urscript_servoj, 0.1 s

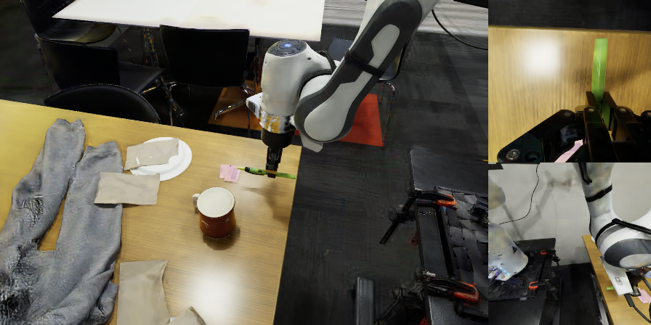R joints -29 37 12 -123 -20 160 -4, 537 -136 71, 2 0 -100, -4 100 0, 12. Camera 471 423 683, 17 -67 -72, -97 -25 0
servoj([-0.5003, 0.6393, 0.2109, -2.1528, -0.3468, 2.7849, -0.0675])
rq_move(221)

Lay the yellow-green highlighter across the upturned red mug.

servoj([-0.4744, 0.5374, 0.2909, -2.1296, -0.2957, 2.6337, -0.0150])
rq_move(255)
